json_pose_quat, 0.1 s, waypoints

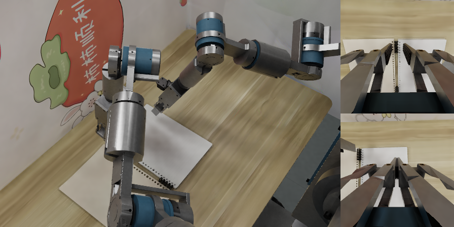R 551 -41 75, 45 0 -89, -1 -100 -1, 0. L 597 104 70, 21 -2 -98, 0 -100 3, 29. Camera 93 473 953, 38 -48 -79, -79 -62 0
{"right": {"position": [0.551, -0.041, 0.075], "rotation": [0.002, -0.972, 0.006, -0.234], "gripper": 0.000}, "left": {"position": [0.597, 0.104, 0.070], "rotation": [0.013, 0.995, 0.001, 0.103], "gripper": 0.029}}

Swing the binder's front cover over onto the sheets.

{"right": {"position": [0.549, -0.043, 0.072], "rotation": [-0.003, -0.974, 0.003, -0.228]}, "left": {"position": [0.597, 0.123, 0.073], "rotation": [0.033, 0.994, -0.010, 0.104], "gripper": 0.031}}
